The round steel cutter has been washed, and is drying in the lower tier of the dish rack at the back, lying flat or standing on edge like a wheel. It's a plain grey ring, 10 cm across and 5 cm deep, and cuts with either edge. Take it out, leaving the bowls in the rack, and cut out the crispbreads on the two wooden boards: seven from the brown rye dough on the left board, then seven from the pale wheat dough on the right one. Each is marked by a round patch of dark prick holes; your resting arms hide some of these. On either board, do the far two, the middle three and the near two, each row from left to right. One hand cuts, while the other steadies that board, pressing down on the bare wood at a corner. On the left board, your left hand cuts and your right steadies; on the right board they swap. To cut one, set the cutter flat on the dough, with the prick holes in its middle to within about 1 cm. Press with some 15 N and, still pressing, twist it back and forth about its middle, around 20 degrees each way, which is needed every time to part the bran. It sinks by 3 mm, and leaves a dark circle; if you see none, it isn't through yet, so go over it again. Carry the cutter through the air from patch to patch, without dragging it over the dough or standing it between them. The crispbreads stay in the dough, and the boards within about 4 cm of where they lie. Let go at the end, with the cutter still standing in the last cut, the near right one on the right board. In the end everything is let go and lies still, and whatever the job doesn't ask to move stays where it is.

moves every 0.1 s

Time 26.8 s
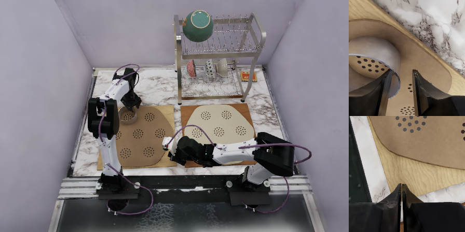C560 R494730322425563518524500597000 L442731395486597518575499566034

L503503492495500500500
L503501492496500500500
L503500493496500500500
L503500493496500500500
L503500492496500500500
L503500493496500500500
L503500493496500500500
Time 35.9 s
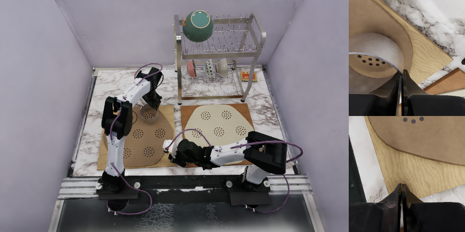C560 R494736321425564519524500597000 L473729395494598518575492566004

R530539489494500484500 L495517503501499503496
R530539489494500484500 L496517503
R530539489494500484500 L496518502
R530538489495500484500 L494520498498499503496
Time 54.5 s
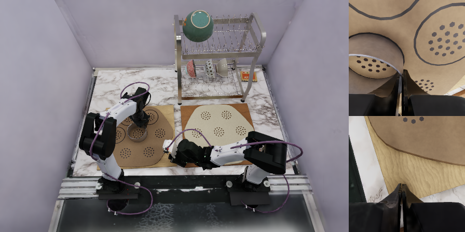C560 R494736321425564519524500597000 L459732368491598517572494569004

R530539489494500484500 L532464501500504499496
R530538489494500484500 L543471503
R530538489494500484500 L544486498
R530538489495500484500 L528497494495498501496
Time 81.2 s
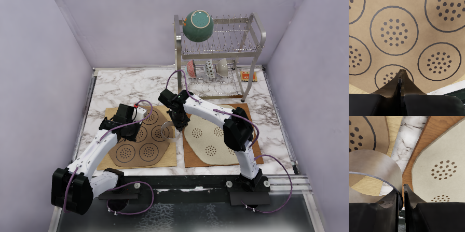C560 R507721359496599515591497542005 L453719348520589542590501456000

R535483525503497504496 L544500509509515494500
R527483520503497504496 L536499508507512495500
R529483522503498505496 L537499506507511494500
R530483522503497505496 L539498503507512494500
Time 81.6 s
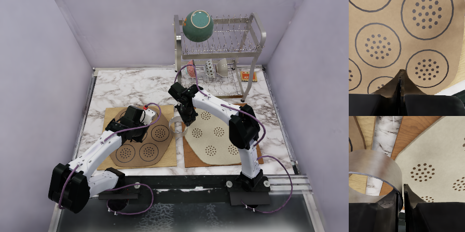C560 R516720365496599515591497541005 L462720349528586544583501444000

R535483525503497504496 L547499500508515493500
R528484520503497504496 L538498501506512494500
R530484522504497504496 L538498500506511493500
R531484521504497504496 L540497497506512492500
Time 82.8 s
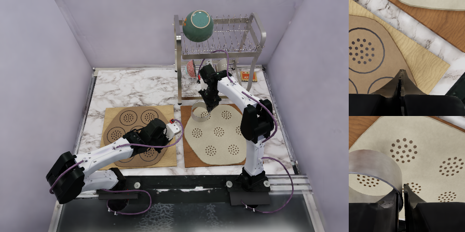C560 R545716385494598517591498541005 L492721338554575537555501417000

R534488523501496502496 L546493476504515489500
R527491517501497502496 L537494480503512491500
R520507511500497501496 L538494480503512490500
R511521503498496501496 L539495478503512490500
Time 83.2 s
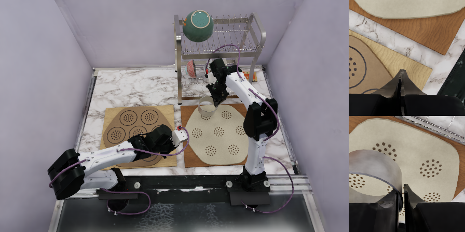C560 R554714391493598519591498541005 L500721332562572531544501410000

R505529502498496501496 L543497474503514489500
R505529503499497501496 L539497476503512491500
R503520504 L534501486502507491500
R502509505 L530504493502504492500
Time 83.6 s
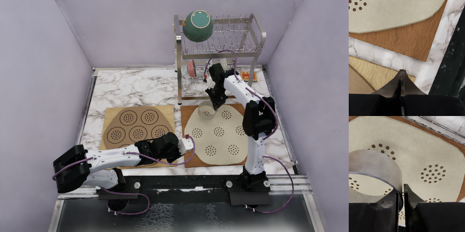C560 R554721390494599516590499543005 L509723325568569524533500406000

R501502505502499502496 L527507496502502493500
R502502504 L524507497502502494500
R502502503 L523502498502501494500
R502502503 L521499500502500493500
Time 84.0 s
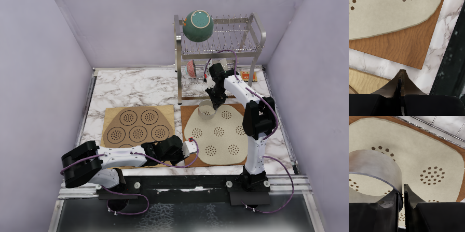C560 R554721391493598517590499544005 L513728323569568522531500405000

R502502502 L519498500502500494500
R501502500 L518498499502500494500
L517499499502500495500
L517500498502500495500
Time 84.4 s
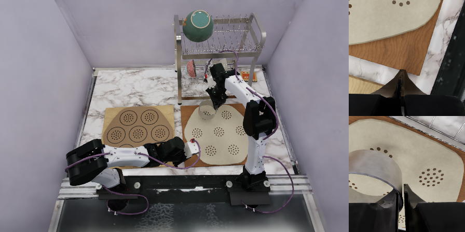C560 R555722392492598517590500544005 L516729323570567522531499405000

L515499499502500495500
L513496500502500495500
L510494500502500495500
L509494500502500496500
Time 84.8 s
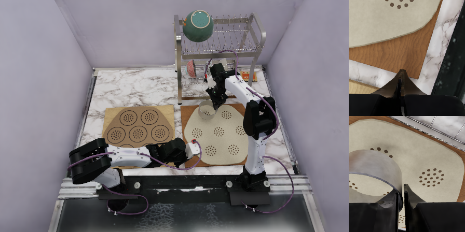C560 R555722392492598517590500544005 L517730323571567522530500405000

L508495500501500496500
L508495500501500496500
L507495500501500497500
L505497499
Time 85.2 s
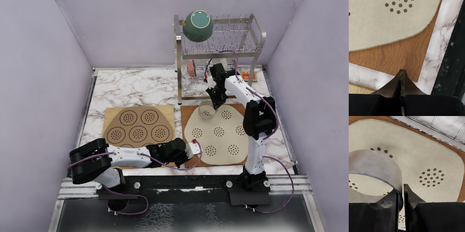C560 R555722392492598517590500544005 L518729323573565523530500405000

L503499500
hold
hold
hold
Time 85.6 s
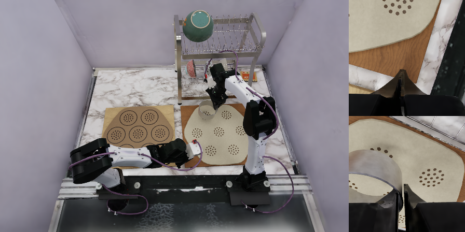C560 R555722392492598517590500544005 L519729322573564523530500405000

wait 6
R500509503500500498496 L503503498
R499520505500500496496 L506507496
R500527505500500496496 L509511495
R500532505500501496496 L511512495
R500531504500500497496 L509509498
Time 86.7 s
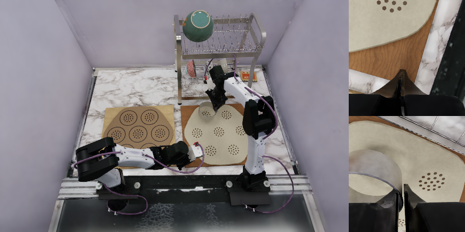C560 R555727392493598517590499544005 L520733321572566522530500404000

R499527504 L506506500501499497500
R498522506 L504504501501499496500
R497520506 L502505501501500497500
R498521505 L492515497499500503500
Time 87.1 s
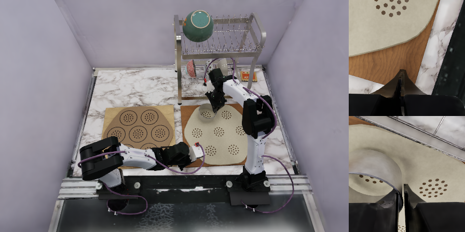C560 R555731392493598518590498544005 L522734321573564523530500405000

R498522504 L485521494498500507500
R498520503 L482522493497500508500
R500520498497500497496 L480522493497500509500
R502520494495500496496 L480521493497500509500
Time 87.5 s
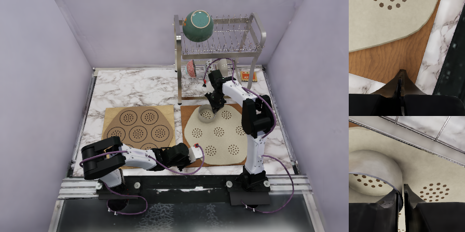C560 R555733392493598518590498544005 L521737321572566523530500405000

R504522491494500495496 L478524492496500510500
R505524489493500494496 L477526492496500511500
R506526487492500494496 L475528491496500512500
R507528485491500493496 L474529490496500513500
R508529482490500493496 L472531490495500514500
R509531480488500493496 L470533490495500514500
R509532480488500493496 L470533490495500515500
R509531480488500493496 L470533489495500514500
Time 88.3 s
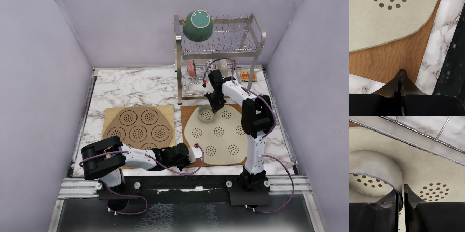C560 R555733392494598518590498544005 L521737321572565523530500405000

R509531480488500493496 L470533489495500515500
R509531480488500493496 L470533489495500515500
R509531480488500493496 L470533489495500515500
R509531480488500493496 L470533489495500515500
R509531480488500493496 L470533490495500515500
R509531480488500493496 L470533490495500515500
R509531480488500493496 L470533490495500515500
R511534474488507492496 L470533489495500515500
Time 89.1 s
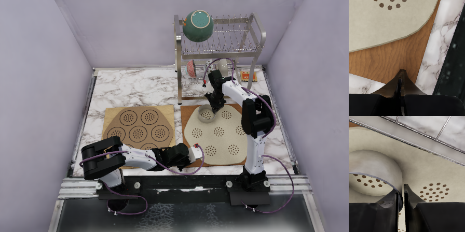C560 R555733392494598518590498544005 L521737321572565523530500405000

R513536469487515491496 L470533489495500515500
R514537465488522490496 L470533490495500515500
R515537462487526490496 L470533489495500515500
R516539459486527489496 L470533489495500515500
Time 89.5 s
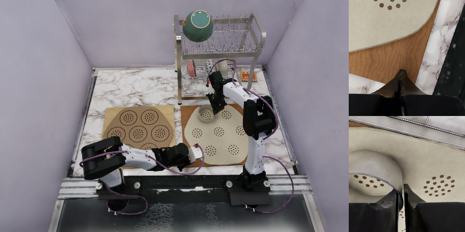C560 R556733390498598519596497527005 L521737321572565523530500405000

R517540457485528488496 L470533489495500515500
R516538459485513487496 L470533490495500515500
R516537461484498486496 L470533490495500515500
R515537468484485487496 L470533489495500515500
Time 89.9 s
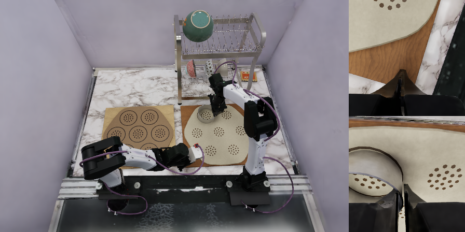C560 R556734388501598520599496513005 L521737321572565523530500405000

R514537473483477489496 L470533489495500515500
R514538476483472490496 L470533489495500515500
R513539477481469490496 L470533490495500515500
R512540478481467490496 L470533490495500515500
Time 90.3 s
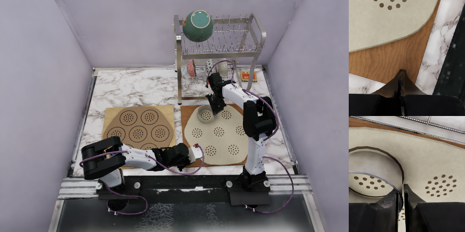C560 R555734390498598521595495532005 L521737321572565523530500405000

R511540479481466491496 L470533490495500515500
R511541479481467491496 L470533489495500515500
R510541479481467491496 L470533489495500515500
R509542479481467491496 L470533490495500515500
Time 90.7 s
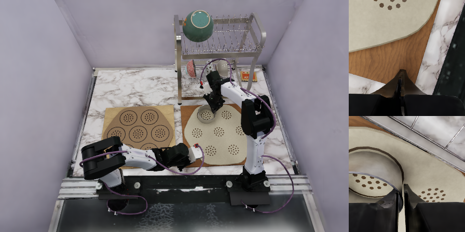C560 R554734393493598520582494557005 L521737321572565523530500405000

R508542479481468491496 L470533489495500515500
R509543478481483492496 L470533489495500515500
R510543476481499493496 L470533489495500515500
R514542471482512492496 L470533490495500515500
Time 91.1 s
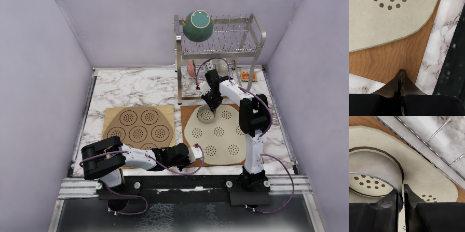C560 R553734395490598517572496569005 L521737321572565523530500405000

R517542467483520491496 L470533489495500515500
R518542464484525491496 L470533489495500515500
R520541461485528490496 L470533490495500515500
R515529471489522493496 L470533489495500515500
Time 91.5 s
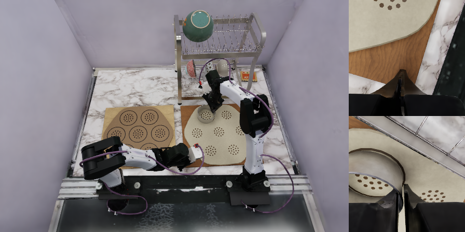C560 R553734393493598518584496554005 L521737321572565523530500405000

R511516482493516495496 L470533489495500515500
R506506491496509496496 L470533489495500515500
R503495498500506498496 L470533489495500515500
R513479499500504498496 L470533489495500515500
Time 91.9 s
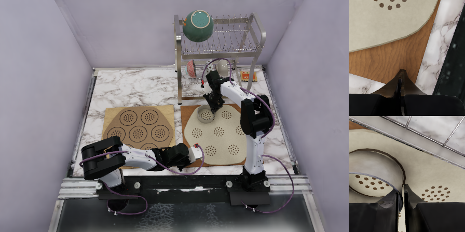C560 R554734392495598519588496547005 L521737321572565523530500405000

R523464499499503498496 L470533490495500515500
R537464500499503498496 L470533490495500515500
R547467505 L470533489495500515500
R550476505 L470533489495500515500
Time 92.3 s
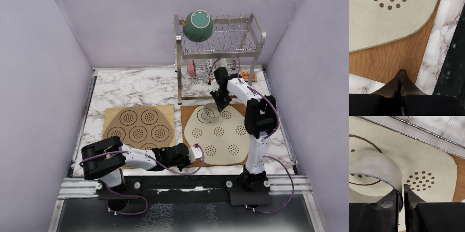C560 R564728393497599517591496542005 L521737321572565523530500405000

R535484503 L470533490495500515500
R533491501500496499496 L470533489495500515500
R534494500499496500496 L470533489495500515500
R539495500499496500496 L470533490495500515500
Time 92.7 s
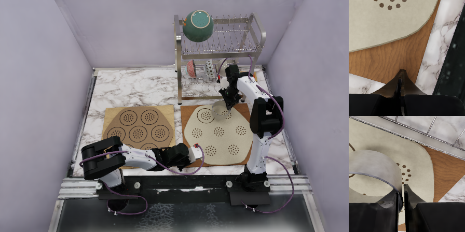C560 R575726394498598518591495542005 L521737321572565523530500405000

R535506499499497500496 L470533490495500515500
R526517499 L470533489495500515500
R510521498499496501496 L470533490495500515500
R499518502501496501496 L470533489495500515500
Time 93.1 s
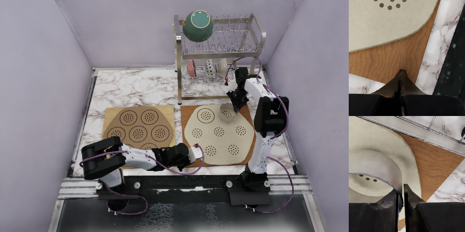C560 R585730392499599515591495541005 L521737321572565523530500405000

R497514507502497501496 L470533489495500515500
R498514507502498501496 L470533489495500515500
R498517505 L470533489495500515500
R498520503 L470533490495500515500
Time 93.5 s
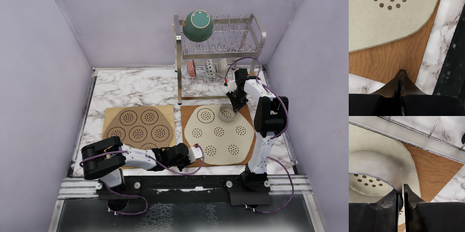C560 R585732393498598517591494542005 L521737321572565523530500405000

R498522497497498500496 L470533489495500515500
R499523493495498500496 L470533489495500515500
R499525490493498499496 L470533489495500515500
R500526488492498499496 L470533489495500515500
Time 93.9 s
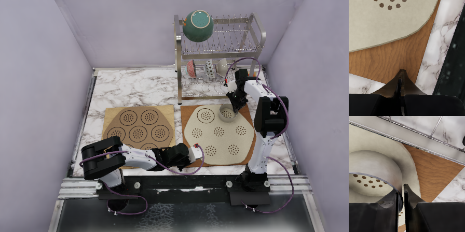C560 R585733393497598518590495543005 L521737321572565523530500405000

R500528485491499499496 L470533489495500515500
R500530483490499498496 L470533490495500515500
R501531480488499498496 L470533489495500515500
R501533478487498498496 L470533489495500515500
R501533477487498498496 L470533489495500515500
R500533478487499498496 L470533489495500515500
R500533478487499498496 L470533490495500515500
R500533478487499498496 L470533490495500515500
R500533477487499498496 L470533489495500515500
R500533477487499498496 L470533489495500515500
R500533477487499498496 L470533489495500515500
R500533477487499498496 L470533490495500515500
R500533478487499498496 L470533490495500515500
R502531476489506499496 L470533490495500515500
R503529474491514499496 L470533489495500515500
R504529470491521499496 L470533489495500515500
R505529467489526498496 L470533490495500515500
R505531463487528497496 L470533490495500515500
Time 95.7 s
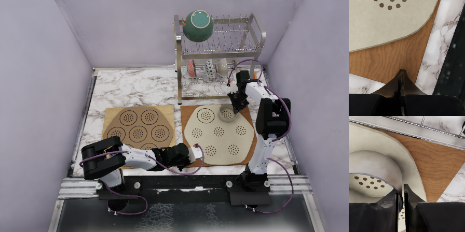C560 R585733392499598521596495528005 L521737321572565523530500405000

R505534460485529497496 L470533489495500515500
R505536459484514495496 L470533489495500515500
R505535459482499493496 L470533489495500515500
R504536464481485494496 L470533490495500515500
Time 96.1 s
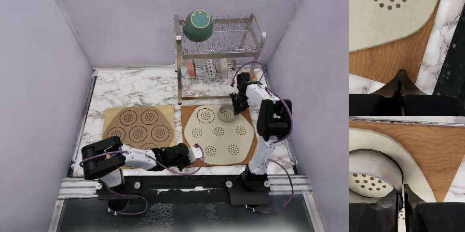C560 R586734390502597522599495513005 L521737321572565523530500405000

R504537468481478495496 L470533489495500515500
R503537472481472496496 L470533489495500515500
R502537474480468496496 L470533489495500515500
R501537475480466496496 L470533490495500515500
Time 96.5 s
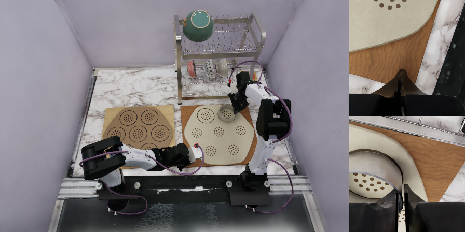C560 R585734392499597524595494531005 L521737321572565523530500405000

R500537476480466496496 L470533489495500515500
R499538476480466496496 L470533489495500515500
R499538477480466496496 L470533490495500515500
R498538477481466496496 L470533489495500515500
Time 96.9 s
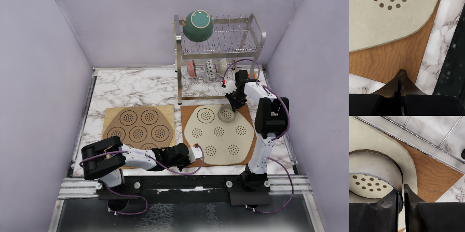C560 R583734395493597522583494556005 L521737321572565523530500405000

R498538477481467496496 L470533489495500515500
R499538476480482497496 L470533489495500515500
R500538475480498498496 L470533490495500515500
R504538469480511497496 L470533490495500515500
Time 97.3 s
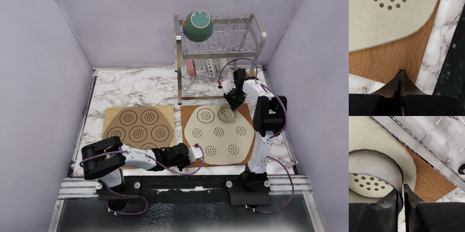C560 R582734396489598518573495568005 L521737321572565523530500405000

R507538465482519496496 L470533489495500515500
R509538462483525496496 L470533489495500515500
R511538460483528495496 L470533489495500515500
R509527469487522496496 L470533489495500515500
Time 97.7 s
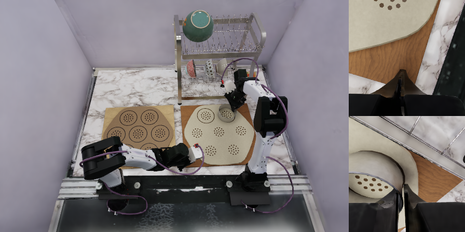C560 R583734395493598520584496554005 L521737321572565523530500405000

R506516480491515497496 L470533490495500515500
R504506488495509497496 L470533490495500515500
R504496496499506497496 L470533489495500515500
R496480491499504497496 L470533489495500515500
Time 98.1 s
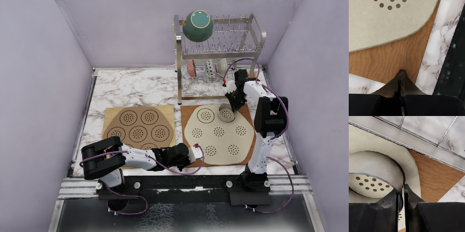C560 R583734394494598520588496547005 L521737321572565523530500405000

R488464486499504497496 L470533490495500515500
R477465479499503497496 L470533489495500515500
R464469477 L470533489495500515500
R458479476 L470533489495500515500
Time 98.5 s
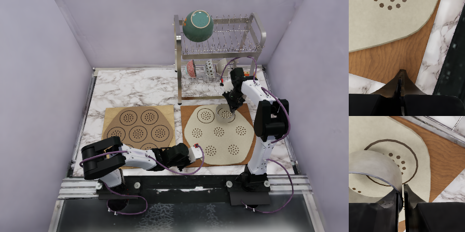C560 R576726389496598520589494546005 L521737321572565523530500405000

R471491479 L470533490495500515500
R474498478498503499496 L470533490495500515500
R474497480499504499496 L470533490495500515500
R467496476500504499496 L470533489495500515500
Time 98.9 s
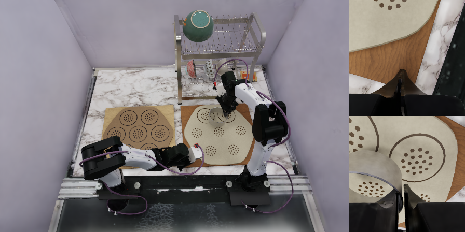C560 R567727382497599517589495546005 L521737321572565523530500405000

R472493482 L470533489495500515500
R470492483502503500496 L470533489495500515500
R470493484502504500496 L470533490495500515500
R466495479501504499496 L470533490495500515500
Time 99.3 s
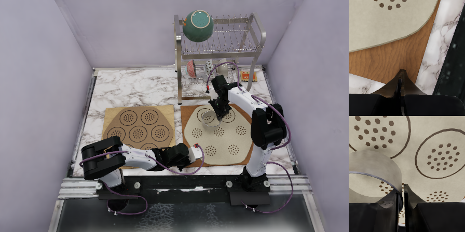C560 R557726376496599516589496546005 L521737321572565523530500405000

R472495484502503499496 L470533489495500515500
R471495483502503499496 L470533490495500515500
R472495483502504499496 L470533489495500515500
R468495480502504499496 L470533489495500515500
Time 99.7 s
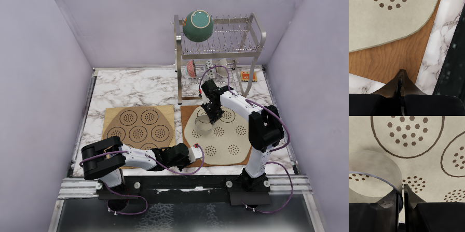C560 R547726371497599516589496546005 L521737321572565523530500405000

R471507483502503499496 L470533490495500515500
R479518487502503499496 L470533490495500515500
R492521495502504499496 L470533489495500515500
R497518502503504499496 L470533489495500515500
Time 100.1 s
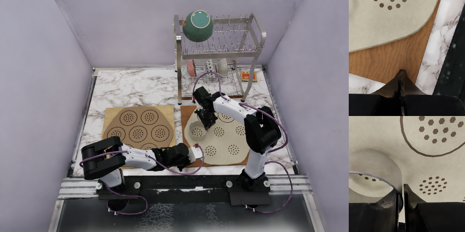C560 R541730365497599515589496546005 L521737321572565523530500405000

R497514507504503500496 L470533489495500515500
R497514508503502500496 L470533489495500515500
R498517506 L470533489495500515500
R499518505 L470533490495500515500
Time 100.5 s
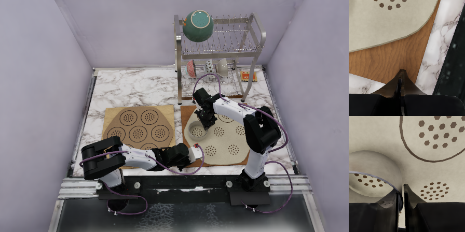C560 R541733366496598517589496545005 L521737321572565523530500405000

R503519500499501496496 L470533489495500515500
R506520495497501495496 L470533489495500515500
R508521493496501494496 L470533490495500515500
R510522491495501493496 L470533490495500515500
R512523488494501492496 L470533489495500515500
R513525486493501491496 L470533489495500515500
R515526484492501491496 L470533489495500515500
R516527482491501490496 L470533490495500515500
R516527482491501490496 L470533489495500515500
R516526482491501490496 L470533490495500515500
R516526482491501490496 L470533489495500515500
R516526482491501490496 L470533490495500515500
R516526482491501490496 L470533490495500515500
R516527482491501490496 L470533489495500515500
R516527482491501490496 L470533489495500515500
R516526482491501490496 L470533490495500515500
R517525479494509491496 L470533489495500515500
R518524475496516493496 L470533489495500515500
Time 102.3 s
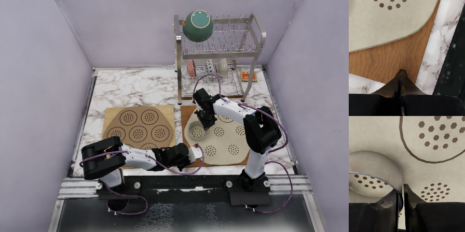C560 R541733365495598519590496543005 L521737321572565523530500405000

R520524472496523492496 L470533489495500515500
R521524471494526490496 L470533489495500515500
R522526468492528488496 L470533489495500515500
R524528465490528487496 L470533490495500515500
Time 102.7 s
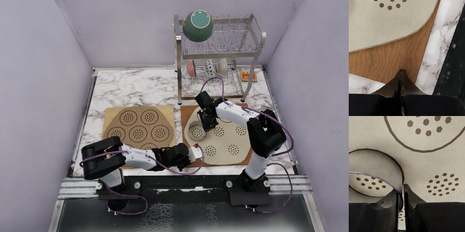C560 R541733363498598522598498521005 L521737321572565523530500405000

R525529463489513484496 L470533489495500515500
R526529464488498481496 L470533489495500515500
R524529470486485482496 L470533490495500515500
R524530473485478483496 L470533490495500515500
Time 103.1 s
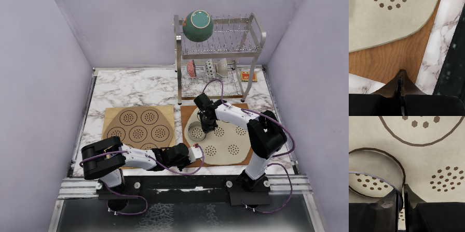C560 R541734362500597524599496516005 L521737321572565523530500405000

R525531477484473484496 L470533489495500515500
R524531479484469485496 L470533489495500515500
R523531480484467485496 L470533490495500515500
R522531481484467486496 L470533489495500515500
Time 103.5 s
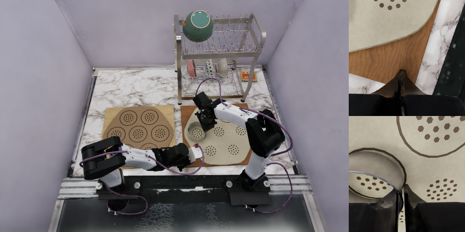C560 R540734364496597524592495538005 L521737321572565523530500405000

R522532482484467486496 L470533489495500515500
R521532482484467486496 L470533489495500515500
R519532482484467487496 L470533490495500515500
R518532483484467487496 L470533490495500515500
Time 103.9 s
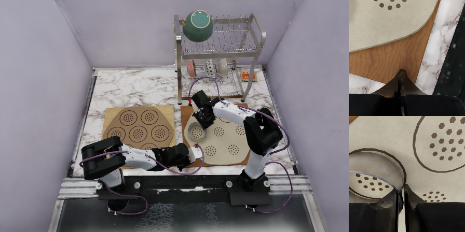C560 R538734366490597522578494562005 L521737321572565523530500405000

R519532481484482489496 L470533489495500515500
R519532480483498490496 L470533490495500515500
R523532475484512489496 L470533489495500515500
R526532471486520488496 L470533489495500515500
